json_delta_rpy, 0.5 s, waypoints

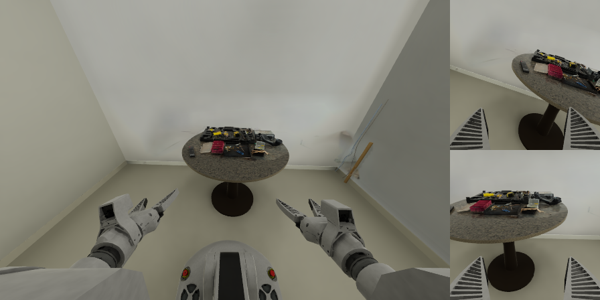R 211 -250 154, 92 2 -39, 2 -100 -2, 119. L 218 272 175, 93 2 -36, 13 -95 27, 119. Base. Camera -120 23 583, 86 0 -51, 0 -100 0

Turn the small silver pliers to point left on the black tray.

{"base": {"forward": 24.8, "left": -2.1, "turn_left": 2.7}}
